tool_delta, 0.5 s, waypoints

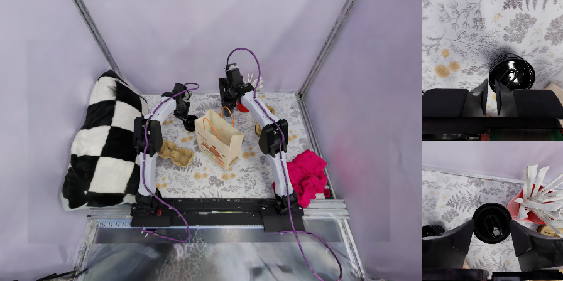R 86 764 767, -11 58 81, 99 -1 14, 69. L -176 885 682, 10 91 40, 97 0 -24, 15. Camera 957, -2 86 51, 100 2 0

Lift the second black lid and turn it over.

R518499489501505501459 L503500494500501500485
